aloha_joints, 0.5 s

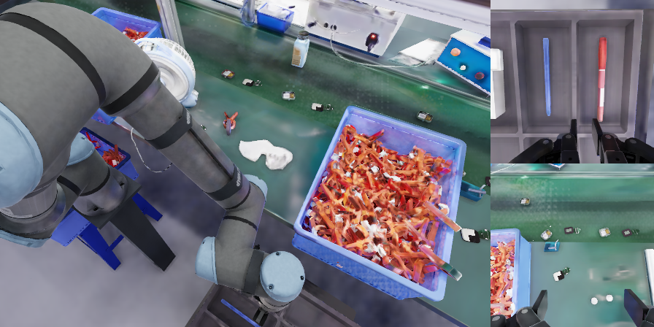R joints -72 -54 -112 -78 82 15, 373 -535 409, 46 0 -89, 2 -100 1, 88. L joints -163 -124 -114 -32 90 -163, 31 -82 -85, 0 0 -100, 100 0 0, 22. Camera -88 -82 698, 48 30 -82, 54 -84 0
[-2.845, -2.163, -1.995, -0.553, 1.566, -2.853, 0.25, -1.255, -0.935, -1.960, -1.360, 1.427, 0.260, 1.00]

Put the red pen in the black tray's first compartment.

[-2.871, -2.112, -1.998, -0.602, 1.566, -2.879, 0.25, -1.255, -0.935, -1.960, -1.360, 1.427, 0.260, 1.00]
